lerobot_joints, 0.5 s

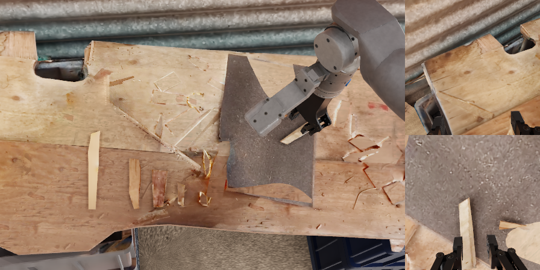R joints 101 32 -129 -62 20 -11 66, 515 -272 39, -2 -1 -100, 84 54 -2, 26. L joints 2 53 -30 -104 -24 58 -55, 467 411 197, 74 -36 -57, -43 -90 1, 72. Camera 150 -2 845, 38 -10 -92, -4 -99 10
{"right_j1.pos": 101.0, "right_j2.pos": 32.5, "right_j3.pos": -129.1, "right_j4.pos": -61.6, "right_j5.pos": 20.5, "right_j6.pos": -10.8, "right_j7.pos": 66.2, "right_grip.pos": 36, "left_j1.pos": 2.0, "left_j2.pos": 53.2, "left_j3.pos": -30.5, "left_j4.pos": -104.0, "left_j5.pos": -23.8, "left_j6.pos": 57.6, "left_j7.pos": -55.3, "left_grip.pos": 100}

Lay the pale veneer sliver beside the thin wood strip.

{"right_j1.pos": 99.1, "right_j2.pos": 32.5, "right_j3.pos": -129.2, "right_j4.pos": -57.9, "right_j5.pos": 21.5, "right_j6.pos": -10.6, "right_j7.pos": 66.1, "right_grip.pos": 36, "left_j1.pos": 2.0, "left_j2.pos": 53.2, "left_j3.pos": -30.5, "left_j4.pos": -104.0, "left_j5.pos": -23.8, "left_j6.pos": 57.6, "left_j7.pos": -55.3, "left_grip.pos": 100}
